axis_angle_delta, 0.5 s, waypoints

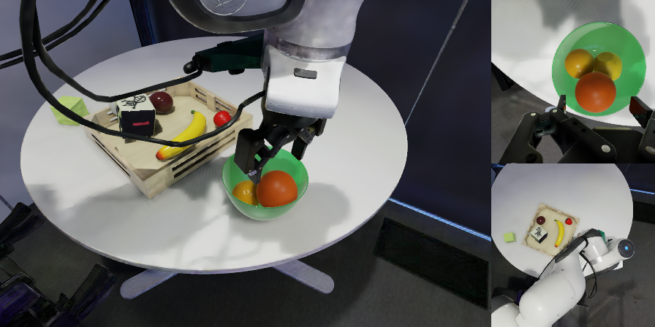R 535 -313 129, 3 10 -99, 93 -36 -1, 86. Camera 246 -438 444, 60 38 -70, 54 -84 1

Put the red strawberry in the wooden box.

position: 0.4 -0.2 -6.6; rotation: -0.01 0.34 -0.94 2.8; gripper: 8.6
